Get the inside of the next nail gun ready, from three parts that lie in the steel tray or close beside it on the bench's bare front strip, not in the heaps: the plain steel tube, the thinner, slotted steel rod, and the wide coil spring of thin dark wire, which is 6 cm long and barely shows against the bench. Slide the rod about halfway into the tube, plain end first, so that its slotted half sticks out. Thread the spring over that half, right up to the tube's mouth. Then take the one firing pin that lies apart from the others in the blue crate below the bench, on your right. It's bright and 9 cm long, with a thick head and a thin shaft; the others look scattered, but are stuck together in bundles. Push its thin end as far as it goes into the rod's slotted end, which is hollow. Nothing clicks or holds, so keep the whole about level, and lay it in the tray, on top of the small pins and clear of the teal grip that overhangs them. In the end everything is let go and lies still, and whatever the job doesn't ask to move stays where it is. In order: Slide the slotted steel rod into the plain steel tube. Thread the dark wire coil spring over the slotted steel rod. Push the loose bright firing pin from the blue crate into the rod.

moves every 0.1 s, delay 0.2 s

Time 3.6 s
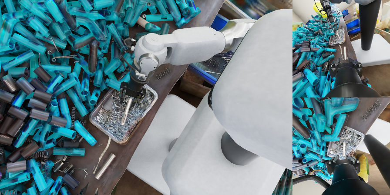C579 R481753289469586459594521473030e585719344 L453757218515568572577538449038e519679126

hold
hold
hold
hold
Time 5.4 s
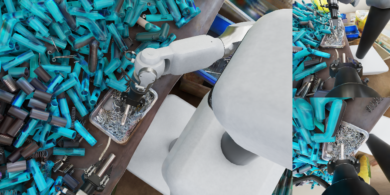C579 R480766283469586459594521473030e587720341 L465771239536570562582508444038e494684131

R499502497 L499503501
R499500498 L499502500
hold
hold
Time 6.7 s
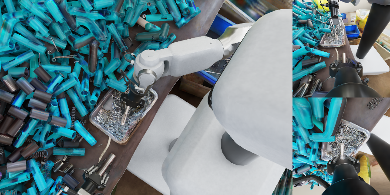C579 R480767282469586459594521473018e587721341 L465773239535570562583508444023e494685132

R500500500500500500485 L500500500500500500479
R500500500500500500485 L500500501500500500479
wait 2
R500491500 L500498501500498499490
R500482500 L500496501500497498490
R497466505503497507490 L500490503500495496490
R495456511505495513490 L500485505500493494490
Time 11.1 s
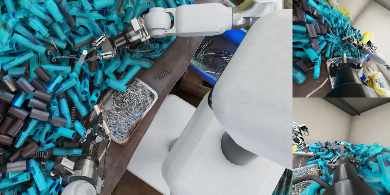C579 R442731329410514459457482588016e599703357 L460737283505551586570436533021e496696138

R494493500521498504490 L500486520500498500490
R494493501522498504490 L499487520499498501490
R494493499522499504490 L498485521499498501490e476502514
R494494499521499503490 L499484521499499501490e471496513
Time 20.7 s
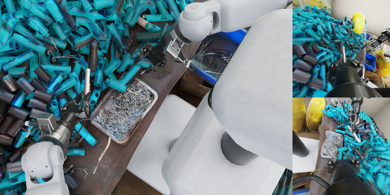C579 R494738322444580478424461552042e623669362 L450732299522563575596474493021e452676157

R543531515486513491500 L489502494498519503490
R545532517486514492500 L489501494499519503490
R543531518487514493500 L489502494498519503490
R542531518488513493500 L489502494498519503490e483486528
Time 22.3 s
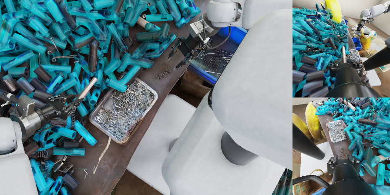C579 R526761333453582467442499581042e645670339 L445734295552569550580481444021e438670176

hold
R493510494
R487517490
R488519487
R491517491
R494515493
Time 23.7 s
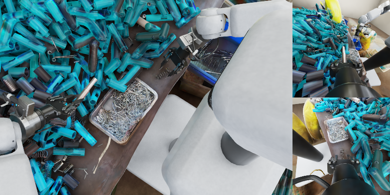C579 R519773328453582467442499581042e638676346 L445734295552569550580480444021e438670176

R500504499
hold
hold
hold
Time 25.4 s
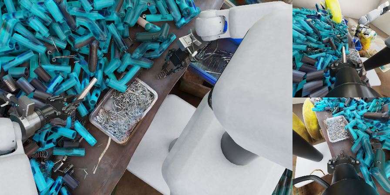C579 R519774328453582467442499581023e637677346 L445734295552569550580480444021e438670176

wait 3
R495492499501500502500
R491484497502500503500
R480466492505499508500
R472453489508498511500
R469451488510497516500
R470455489510497519500
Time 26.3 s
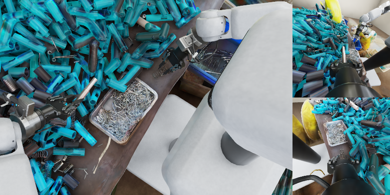C579 R512763326445579472442488581023e639676343 L445734295552569550580480444021e438670176

R475463491510497519500
R475467494511497519500
R476472495511497518500
R476475495511497517500
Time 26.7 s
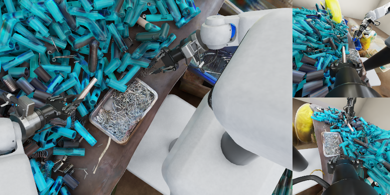C579 R500747324425564481447459574023e643677338 L445734295552569550580480444021e438670176

R472476497514496514500
R467474499517495511500
R465476500519494506500
R465480500519494503500
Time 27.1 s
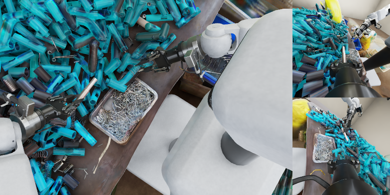C579 R488737324414549488454434560023e641681338 L445734295552569550580480444021e438670176

R467484499519494500500
R470489499518495497500
R473491498516496495500
R475492498515496493500
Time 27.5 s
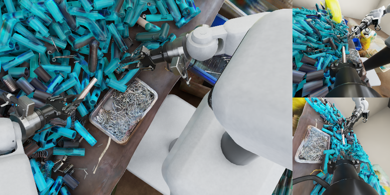C579 R475732325415552496450421535023e627690348 L445734295552569550580480444021e438670176

R478493497514496493500
R479493497514497493500e452533506
R483496496512498492500e452534499
R484496496510499493500
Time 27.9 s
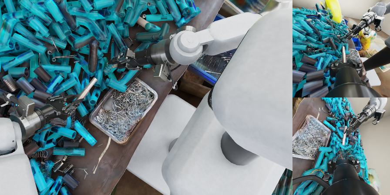C579 R468731324420560504441421517023e611699354 L445734295552569550580480444021e438670176

R488498498508499495500
R492499497505499497500e476517492
R496500499e489514489
hold
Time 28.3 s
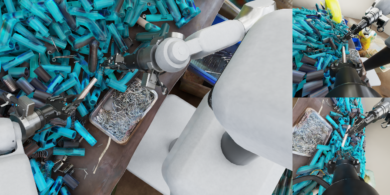C579 R462730323425566511434425505023e595708354 L445734295552569550580480444021e438670176

hold
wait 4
R496502494
R492504489500501500500
R493503490e488518483
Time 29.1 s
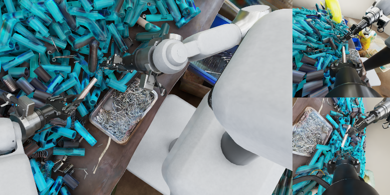C579 R461730322426566512434425504023e592713350 L445734295552569550580480444021e438670176

R495501493e493517481
R497501495
R498502497
R499504499
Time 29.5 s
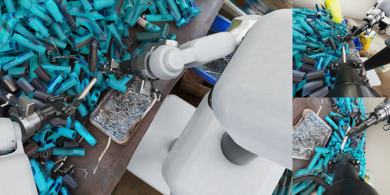C579 R459731319426566513434425504023e589717346 L445734295552569550580480444021e438670176

R500505499499500501500e507510483
R500505498497500502500e512511478
R501506499492500505500
R501506501490500507500
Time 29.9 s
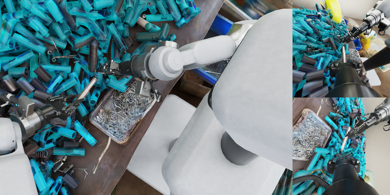C579 R459732318425565512435424505023e591719342 L445734295552569550580480444021e438670176

R502507502489501508500e534500478
R502507501487501509500e534500475
R501507500486501509500
R501507501487500509500
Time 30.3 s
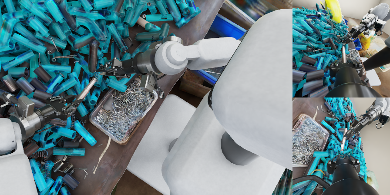C579 R458733318418558502444419517023e602720335 L445734295552569550580480444021e438670176

R500506500490500507500
R499505500493501504500
R499502499497501502500
hold
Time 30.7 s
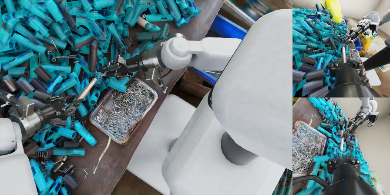C579 R458735317412547492453418532023e612719328 L445734295552569550580480444021e438670176

hold
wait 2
R496500493
R492499488
R494499490
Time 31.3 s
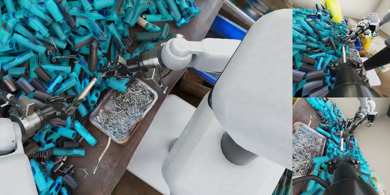C579 R457735317412546493454417533023e612720326 L445734295552569550580480444021e438670176

R494499491
R494500492
R494500491
R495500494
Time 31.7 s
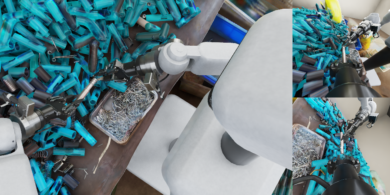C579 R455735313412546493454417533023e609722325 L445734295552569550580480444021e438670176

R495500494
R495500494
R495500493
R496500494
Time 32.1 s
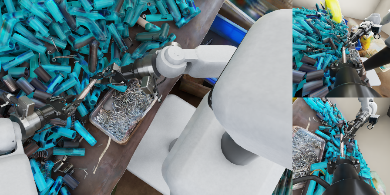C579 R453735311412546493454417533023e607723324 L445734295552569550580480444021e438670176

R498500497
hold
hold
hold
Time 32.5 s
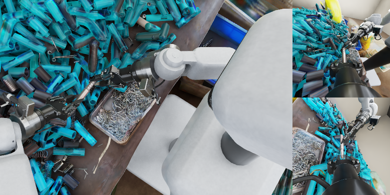C579 R452735309412546493454417533023e605724324 L445734295552569550580480444021e438670176

R499500499500500500514
R500500499500500500510
R500500500500500500507
hold
hold
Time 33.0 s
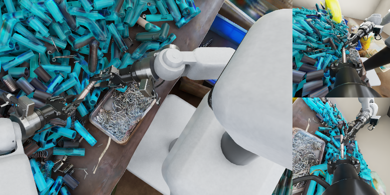C579 R452735309412546493454418533032e606724324 L445734295552569550580480444021e438670176

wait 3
R508496500
R516491501
R536491508502499498500
R551494515503498496500
R558502523505497495500
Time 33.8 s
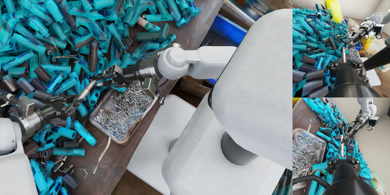C579 R457733310412547493453418532032e611720325 L445734295552569550580480444021e438670176

R559509528507496494500
R559515530508496492500
R558515529507496492500
R558515528508496493500
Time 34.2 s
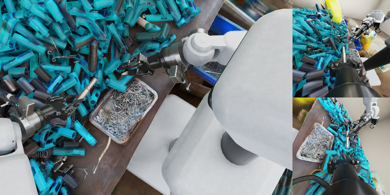C579 R480736321416554493446420524032e632700330 L445734295552569550580480444021e438670176

R558516528509497493500
R560517528510496493500
R562517528511496494500
R564519528514496495500
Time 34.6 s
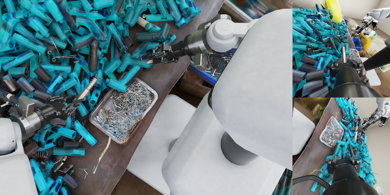C579 R502741333422562495438422510032e649678324 L445734295552569550580480444021e438670176

R565519525516495496500e517462453
R562518521516494497500e511465458
R559517519516494498500
R558517518516494498500
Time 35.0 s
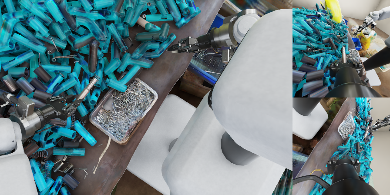C579 R529748346424565504435426484032e658661304 L445734295552569550580480444021e438670176

R558517517516494498500
R560520517517492498500
R562524518518491497500
R561532516515488494500e501490511
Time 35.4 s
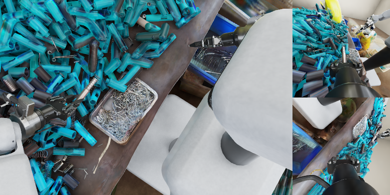C579 R551754353423563512439433458032e660653294 L445734295552569550580480444021e438670176

R556537512513486491500e501494523
R546541509510484489500
R538543505506483487500
R529542504504483486500
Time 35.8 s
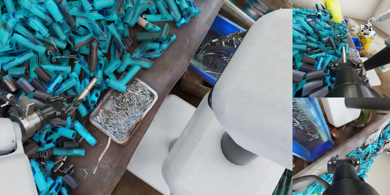C579 R570765359426566511444448435032e660650298 L445734295552569550580480444021e438670176

R525541503503483486500
R523542502503482486500
R523542503503482486500e489503548
R523541502503483486500e486503548
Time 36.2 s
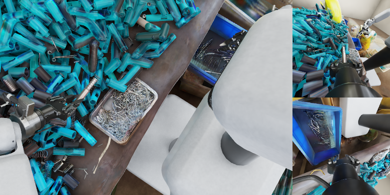C579 R581782360439579499454464419032e658652313 L445734295552569550580480444021e438670176

R524542501503483485500
R521548499503483486500
R517554499502483487500
R508557497501488490500
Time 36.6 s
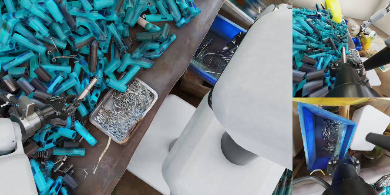C579 R590800362458590491471477407032e651655331 L445734295552569550580480444021e438670176

R500558498501492493500
R492558496501496496500e483554502
R487558496e483557493
R489543496
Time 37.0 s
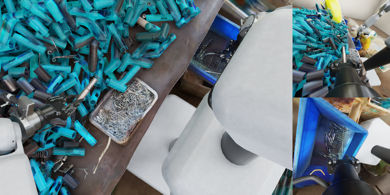C579 R591826360471595487484482403032e643672340 L445734295552569550580480444021e438670176

R493529497
R499513501
R501504499
R502501499
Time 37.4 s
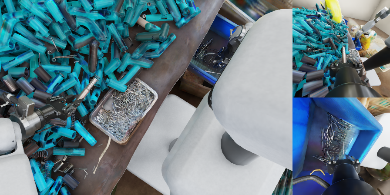C579 R588839359472595488484483403032e638686338 L445734295552569550580480444021e438670176

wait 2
R502500499
R501500499
hold
R497509496500500500486
R493518492500500500486
R490521490499501500490
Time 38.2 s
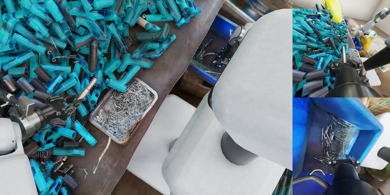C579 R588840359472595488484483403029e637689337 L445734295552569550580480444021e438670176

R491519493
R493516497
R495514497e491510503
R497510499e492505506
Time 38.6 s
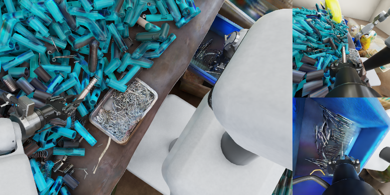C579 R585847355472595487483482403019e635695335 L445734295552569550580480444021e438670176

R498507500
R499504503
R498503502
R498502500
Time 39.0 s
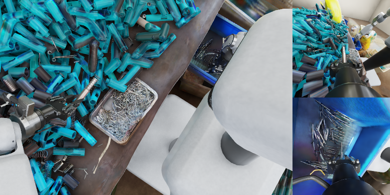C579 R584851354473595487483482403019e632697335 L445734295552569550580480444021e438670176

R498502499
R498502499
R498502499e498499505
R497502499e497499505
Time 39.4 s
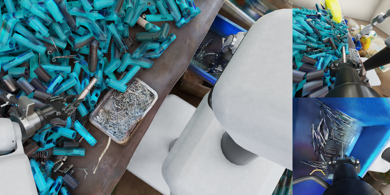C579 R584852354473595487483482403018e631698336 L445734295552569550580480444021e438670176

R498502498
R498502498
R498502498
R498502498
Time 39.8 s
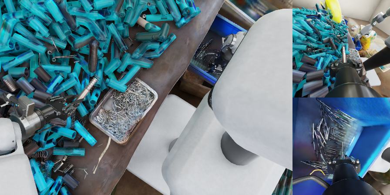C579 R584852355472595487483482403017e631698337 L445734295552569550580480444021e438670176

R498502498
R498502498
R498502498
R498502498
R498502498
R498502498
R498502498
R498502498
R498502498
R498502498
R498502498501501500484
R498502498501501500484
R498501496499500501491
R498500496499500501494
R499501498500500500494
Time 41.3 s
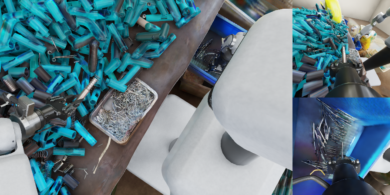C579 R584852355472595488483483403007e631698336 L445734295552569550580480444021e438670176

R499501499500500500494
hold
hold
R502492500
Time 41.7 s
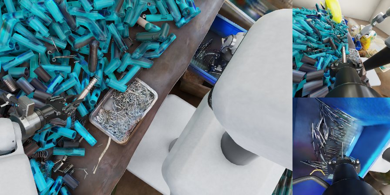C579 R584852355472595488483483403007e631697337 L445734295552569550580480444021e438670176

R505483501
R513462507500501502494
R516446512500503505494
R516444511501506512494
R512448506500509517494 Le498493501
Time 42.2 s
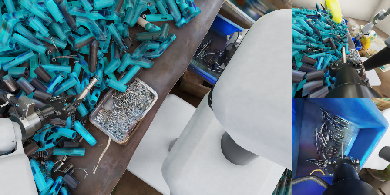C579 R589839357469594488480481404007e637686339 L445734295552569550580480444021e438670176

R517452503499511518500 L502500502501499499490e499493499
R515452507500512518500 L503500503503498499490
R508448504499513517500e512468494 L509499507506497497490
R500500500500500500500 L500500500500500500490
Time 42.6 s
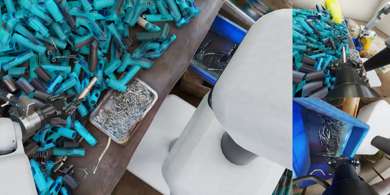C579 R592818359443582494471474408000e644671340 L446734296552568552581481444021e438669176

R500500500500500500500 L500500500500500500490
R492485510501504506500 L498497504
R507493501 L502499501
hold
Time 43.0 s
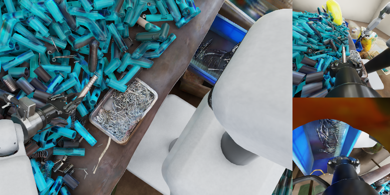C579 R593813360438579498467471410000e645667339 L446733297551566555582482445021e439669175

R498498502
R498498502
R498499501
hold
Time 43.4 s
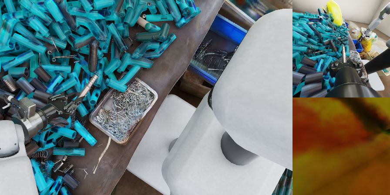C579 R593813360438579497467471410000e646666339 L447733297552566555581482445021e439669174

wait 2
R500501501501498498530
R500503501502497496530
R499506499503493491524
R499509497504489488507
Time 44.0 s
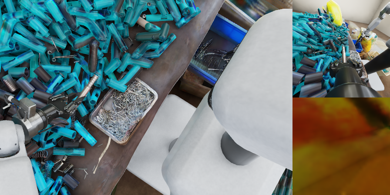C579 R593813361440580498468474409023e644665341 L447733297552566555581482445021e439669174

R496509497504487487500
R497510496504488486500
R495518497505488486500
R495527496505488486500
